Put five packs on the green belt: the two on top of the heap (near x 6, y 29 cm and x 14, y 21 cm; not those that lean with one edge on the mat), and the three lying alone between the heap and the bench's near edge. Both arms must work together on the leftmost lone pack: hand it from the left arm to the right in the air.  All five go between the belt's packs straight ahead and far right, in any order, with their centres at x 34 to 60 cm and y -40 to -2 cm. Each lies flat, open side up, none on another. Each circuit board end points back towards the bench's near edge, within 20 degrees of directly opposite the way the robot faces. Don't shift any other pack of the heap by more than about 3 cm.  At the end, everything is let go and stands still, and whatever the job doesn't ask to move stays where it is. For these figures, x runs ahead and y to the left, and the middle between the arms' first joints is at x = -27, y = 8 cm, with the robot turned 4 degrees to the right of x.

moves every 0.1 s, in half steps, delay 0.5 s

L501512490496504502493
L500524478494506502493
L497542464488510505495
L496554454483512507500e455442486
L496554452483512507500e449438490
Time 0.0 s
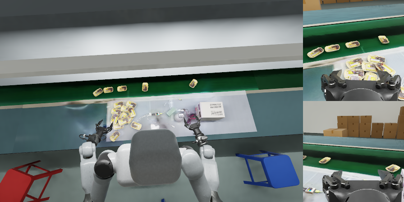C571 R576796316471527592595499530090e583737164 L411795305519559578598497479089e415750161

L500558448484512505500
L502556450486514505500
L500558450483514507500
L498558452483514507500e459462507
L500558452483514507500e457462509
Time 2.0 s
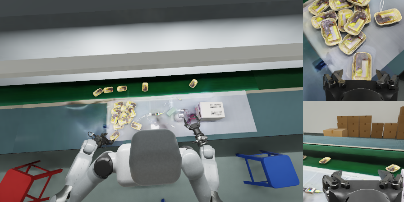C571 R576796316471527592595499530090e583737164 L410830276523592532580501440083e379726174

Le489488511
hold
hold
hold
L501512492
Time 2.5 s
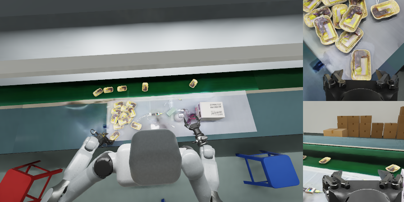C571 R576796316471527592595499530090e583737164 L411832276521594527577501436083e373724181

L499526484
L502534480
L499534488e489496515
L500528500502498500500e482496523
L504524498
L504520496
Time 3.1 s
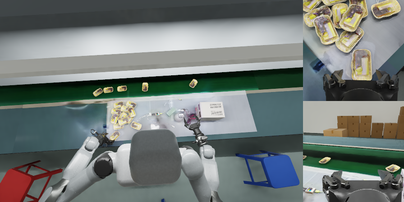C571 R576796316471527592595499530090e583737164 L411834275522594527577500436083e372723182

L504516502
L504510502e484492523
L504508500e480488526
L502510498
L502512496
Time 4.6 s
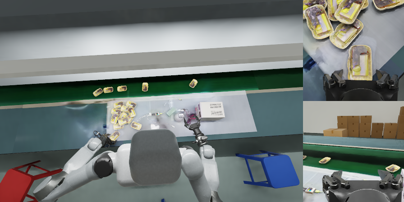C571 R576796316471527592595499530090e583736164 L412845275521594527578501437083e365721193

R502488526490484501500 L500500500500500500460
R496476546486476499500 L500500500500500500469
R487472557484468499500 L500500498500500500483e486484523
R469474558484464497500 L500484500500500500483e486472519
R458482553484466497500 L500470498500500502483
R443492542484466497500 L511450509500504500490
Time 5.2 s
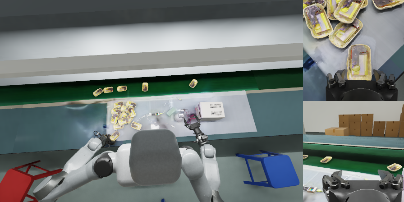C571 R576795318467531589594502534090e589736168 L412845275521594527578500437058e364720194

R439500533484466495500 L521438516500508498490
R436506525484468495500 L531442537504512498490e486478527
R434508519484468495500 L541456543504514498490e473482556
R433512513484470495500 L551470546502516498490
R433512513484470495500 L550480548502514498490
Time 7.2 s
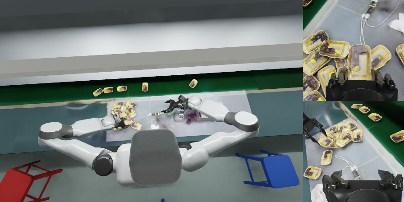C571 R521804335432573506532522592090e622689281 L449830310535591521550501413058e364701270

R436526501507478487500 L548498552500512498490
R436528497507478489500 L542496547502512496490
R436530499509478489500 L537498539502514496490
R446532498511478489500 L528498530502514498490
R452528496511478491500e443512538 L524496530502514498490
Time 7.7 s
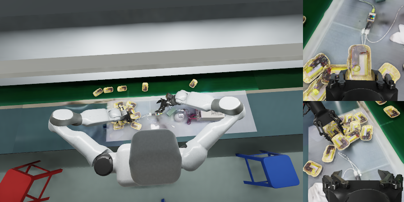C571 R505809336441581497518517597090e605685300 L462830322540590517538500407058e374700287

R464526495511480491500e452510528 L518496524502516498490
R468524497513480491500 L516496521502516498490
R476520496511482493500 L513494517502514498490
R480518496508486495500 L511492519504514498490
R486516499504492498500 L509492517502512498490
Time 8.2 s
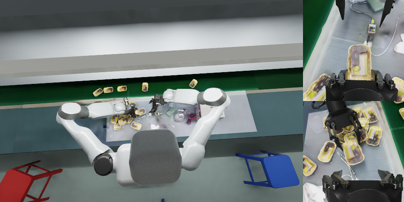C571 R492816337450587494501507600090e589685313 L471830331544589512527499404058e382700296

R488514497 L507492515502510500490
R492512499 L505488512502506500490
R490512497 L505486508
R492510499 L502488506
R492508497 L502492502
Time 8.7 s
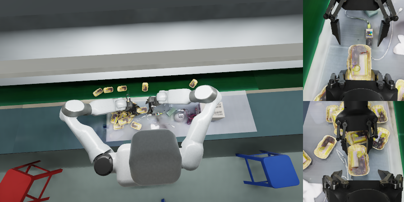C571 R486821336455589495488500599090e580687317 L475829334548588507516499401058e386699299

R492508499 L502496500
R492508499
R496506500
hold
hold
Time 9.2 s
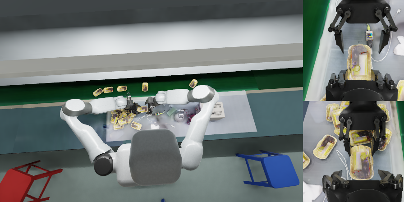C571 R485823336456589495488500599090e578689319 L475827336548587506513500401058e387698300

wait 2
R498500504500500500460
R497500508500500500460
R498500504500500500460
R498500500500500500479
R498500500500500500483
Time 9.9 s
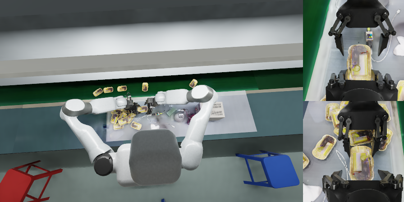C571 R485824336455589495488500599090e577689319 L476826336548587506513500401058e387698300

R498500500500500500483
R500500498500500500483
R500500498
R500500500 L500500500500500500525
L500500500500500500525
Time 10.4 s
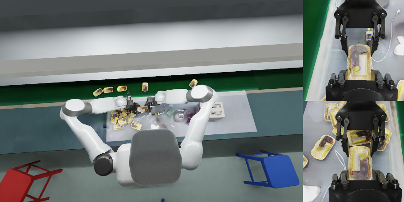C571 R484825337455589495488500599058e577690319 L475826336548588506513500401058e387698300

L500500500500500500520
L500500500500500500506
hold
hold
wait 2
R514498505 L494494500
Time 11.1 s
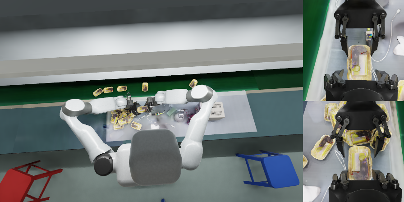C571 R484825337455589495488500599058e577690319 L475826336548588506513500401082e387698299

R529496508 L488490499
R544498532500508500490 L476490494
R548500550500516500490 L469492488500498502500
R543502564502524502490 L467494485500496504500
R537504567502530504490 L467496483500496506500
R535508567500532504490 L467500483500494506500
R533510567500532502490 L467500481500494506500
R529510568500532502490 L468502479498496506500
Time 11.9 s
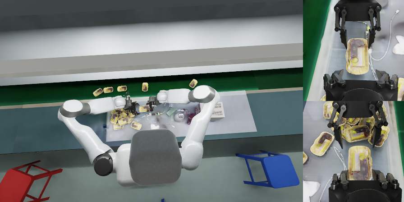C571 R490824342455589497492500600058e581690318 L472824335548587507513500401082e384696297

R525510566500532504490 L467502481500496506500
R527510568502532502490 L465502483500494506500
R529510566502532502490 L468502479498494506500
R525508566502530504490e516530495 L467502481498496506500
R527510566502530502490e514532497 L467504481500496506500
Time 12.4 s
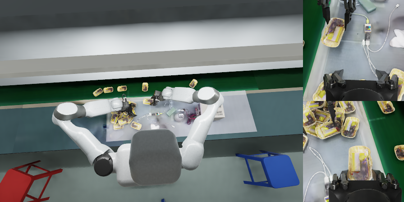C571 R498826358453588509519500598058e586693316 L464823331544590508518500402082e380693292

R527510566502532502490 L467504481500494506500
R525510564502532504490 L468504479498494506500
R527510566502532504490 L468504479498496506500
R529512566500530502490 L467504481500496506500
R525510566502530502490 L468504479500494506500
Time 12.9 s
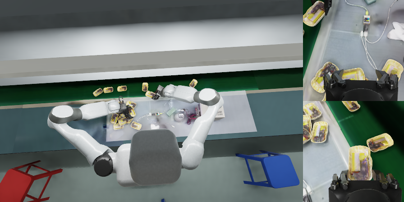C571 R504828375456587524545499589058e589699315 L457823326539592509522500402082e376692287

R521508566504530502490 L468504479500494504500
R519510562502530502490 L470506480498496504500
R521510564502530502490 L467506481498494506500e497486490
R519512564502530502490 L467504481498494506500e499484492
R521514564502530500490 L470504478498494506500
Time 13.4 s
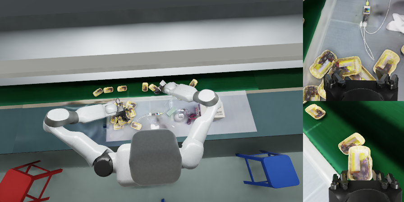C571 R511830392462585537569499573058e588706316 L449824322535593510527500404082e372690282

R519518564502530500490 L472504478498494504500
R517520562504530502490 L472506476498494504500
R514522551504530502490 L468506479498494506500
R513524541502530500490 L468506479498494506500e500484494
R506524531502528500490 L469506484498496506500e504480498
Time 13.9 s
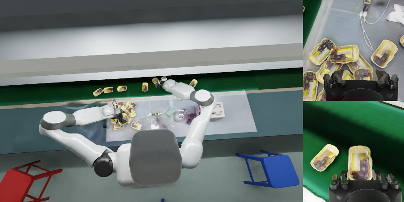C571 R517833408473584547586499551058e583713318 L441824317530595510530501405082e370688278

R500524524504528502490 L472508480496494506500
R499524514502524502490 L475508482498494504500
R497522508502518500490 L479508482498494504500
R497518508502508500490 L483506487498494506500e511484511
R496518504 L485506491498494506500e517480519
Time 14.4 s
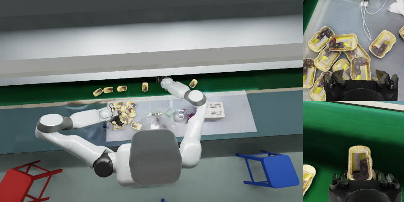C571 R521838421487582556597499525058e576721320 L434826313526596510534500406082e368686274

R502514502 L489506491496494504500
R500512500 L489508489496494504500
R498510500 L489508493498494504500
R500510502 L492510493e516490521
R500510502 L494512494e520488526
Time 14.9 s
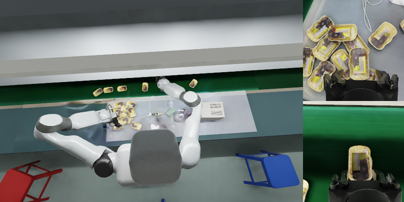C571 R521843424493581558599500512058e570727321 L429827310521597510538501408082e369684275

R500510500 L492510497498498504500
R500506500 L492506499
L496504498
hold
hold
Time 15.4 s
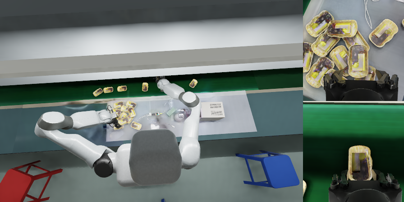C571 R521845424493581558599500512058e569729320 L428829308520598509541500409082e371683277

hold
hold
hold
hold
hold
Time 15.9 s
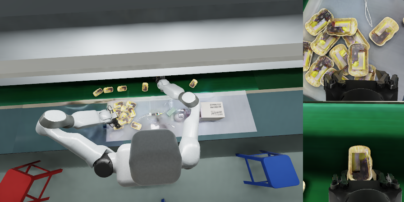C571 R521846424493581558599500512058e568729320 L428829308519598508541500409082e372682279

R500500500500500500516 L502506502
R500500500500500500516 L502512502
R500500500500500500513 L504518502498500498500
R500500500500500500505 L506522502
L506522504498500498500
L506522504498500496500e512510521
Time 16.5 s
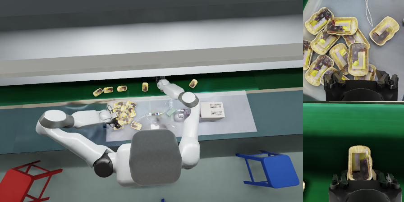C571 R521846424493581558599499512059e568729320 L427830308518598508542500409082e373683280

L504518504e513508519
L500516498
L502514498
L504512502
L502508504
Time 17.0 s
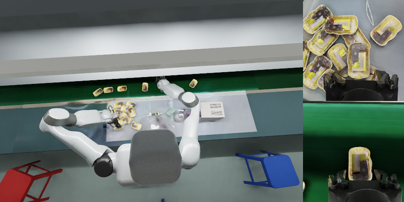C571 R521846424493581558599499512072e568729320 L429834309520598507542498409082e374686283

L502508502
L504510502
L504510502
L504504500
hold
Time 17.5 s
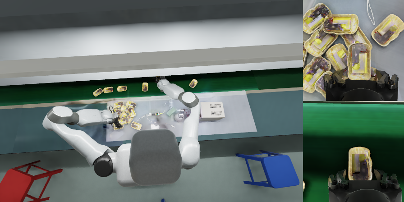C571 R521846424493581558599499512073e568729320 L429838309520598506542497409082e376688286

hold
hold
hold
R500486500500500500508 L502500500498500500460
R500472500500500500508 L502500500498500500460
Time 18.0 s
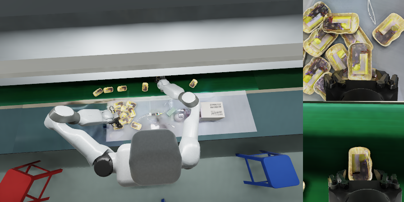C571 R521846424493581558599499512073e568729320 L429840309520598507542497409082e376689287

R497454492498494500506 L500500500500500500470
R493444483498488500500 L498500500500500500483
R490444473500478500500 L498486500500500500483
R487452463498470500500 L500470500500500500483
R487462457496468498500 L513458515
R485464459496470498500 L524454528500504498490
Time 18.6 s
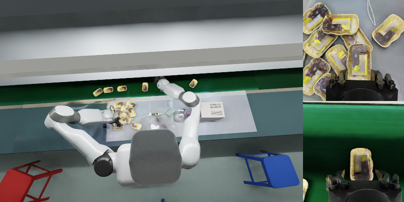C571 R520842422492582557599500514080e571726320 L430840310521598506542497409058e376689287

R480468454496470498500 L537462545502506496490
R480470452498468498500 L542476551504506496490
R478474450498468498500 L542488553504508498490
R480478450496470498500 L542494551502508498490
R478478450496470498500 L542498555502506498490
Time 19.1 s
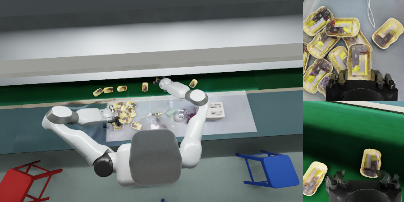C571 R515832414480583552593500537080e579716320 L431834311521598506542497409058e377686286

R478478452498468498500 L542500557502506496490
R478480452498468498500 L542500555502506496490
R478480450498470498500 L540500555502506496490
R476480450498470498500 L544502556502506496490
R476482450498468498500 L542502557502506498490
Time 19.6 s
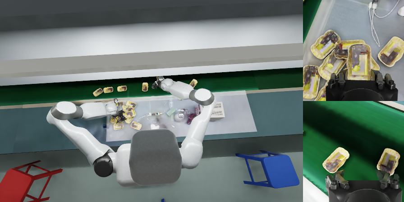C571 R506825400466585541576500565080e584706318 L442829325524597507535498406058e384684293

R474482452498468496500e488464503 L544500556502506498490
R470482451500468496500e482464505 L544500558502506496490
R466484449500466496500 L544500556502506496490
R468488447498468496500 L542500557502506496490
R466490449498468498500 L538498551502506496490
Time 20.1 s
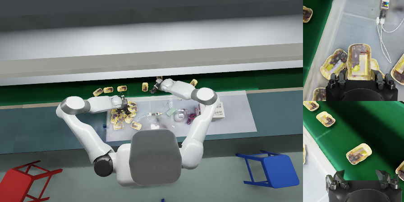C571 R500821386457586527554500584080e585700317 L453830338527596506529498404058e393687301

R464492449500468498500 L530498547502506496490
R467498455500468496500 L525498536502508496490
R469500459500466496500 L522498532504508498490
R474504474500468496500 L516496525504508498490
R477508480500468496500 L514494521502508496490e504512504
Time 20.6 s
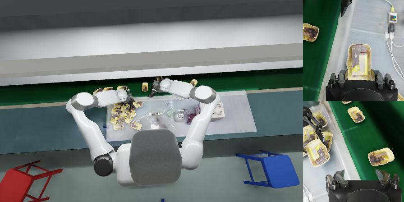C571 R491818373453588513526500596080e581693318 L464830351530595506524499403058e402690308

R483512487502474496500 L509496519502508498490
R487516489500480496500 L509496517502508498490
R489516491500490498500 L509494515502508498490
R490514497 L507492513502506498490
R492514495 L503490508
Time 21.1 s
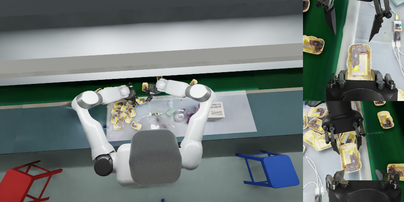C571 R484819364454589499497500600080e574691321 L469829357534594505518499402058e406692310

R494512498 L502490506
R494508500e504518502 L502488506
R494508502e506518500 L502492504
R494508500 L500496502
R498508500
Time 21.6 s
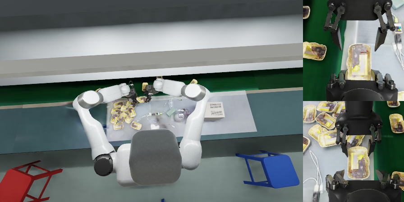C571 R482822362456590495488499599080e569693322 L471828360536593505514500401058e407693311

R500504502
Le492506497
Le492506497
hold
hold
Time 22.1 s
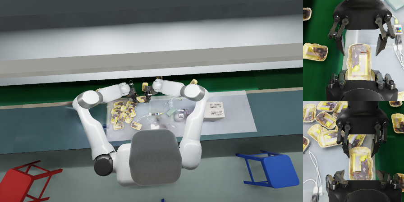C571 R481824361456590495488499599080e568696323 L471827360536593505513500401058e407692311

hold
hold
R500500500500500500460
R500500500500500500460
R500500500500500500470
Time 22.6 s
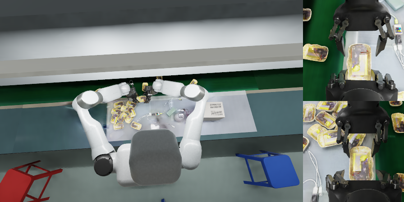C571 R481824362456590495488499599080e568696323 L471826361535593505513500401058e406693311

R500500500498500500483
R500500500498500500483
R500502500500500500483
hold
hold
hold
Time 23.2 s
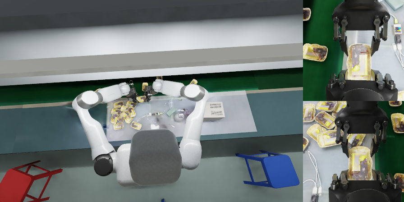C571 R481824362456590495488499599058e568696323 L471827360535593505513500401058e406693311

hold
L502500500500500500525
L502500500500500500525
L500500500500500500520
L500500500500500500506
hold
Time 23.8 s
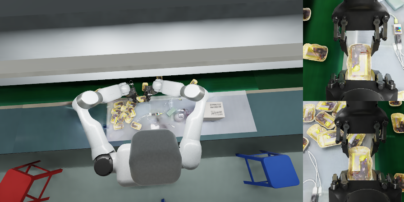C571 R480824362456590495488499599058e568696323 L471827360535593505513500401058e406693311

hold
hold
hold
R516496503 L494494498
R530494506 L486488495
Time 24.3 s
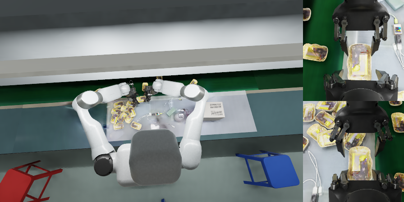C571 R481825362456590495488500599058e570696322 L471827360535593505513500401082e405692310

R557498517500510500490 L479486482
R570500526500516502490 L479490466500504502500
R576504530500526502490 L485496457500508506500
R574506532500534502490 L492498455500508506500
R572506528498534504490 L494500455500508506500
R574508530500534504490 L492504453500508506500
R576512532500534504490 L496504454500510506500
R572512528498534504490 L496504454500510506500
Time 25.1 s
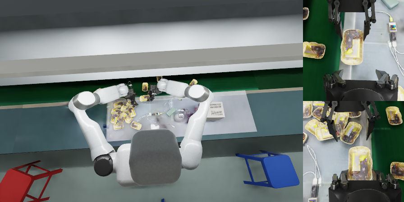C571 R492825366455589500498499600058e577696320 L468824355534594504510501401082e403689308

R572512530500534502490 L496504456500508506500e491496493
R570510530500534502490 L496504456500508506500e490498495
R568510529500534504490e549524470 L501504456500508504500
R570512532502534504490e547526470 L502504454500510504500
R570512528500534504490 L497504456500510506500
